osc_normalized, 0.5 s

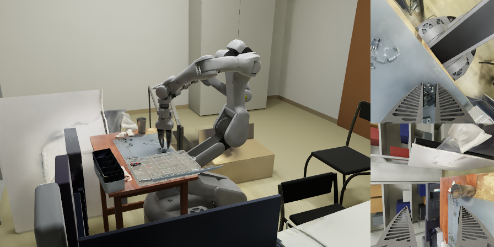R 431 -244 241, 93 1 -38, -38 -3 -93, 119. L 462 48 22, 0 1 -100, -80 59 0, 27. Camera 949 1755 809, -32 -88 -34, -94 34 0

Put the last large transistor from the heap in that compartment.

[0.000, 0.000, 0.000, 0.000, 0.000, 0.000, -0.98, -0.001, 0.000, -0.043, 0.000, 0.000, 0.000, 0.53]
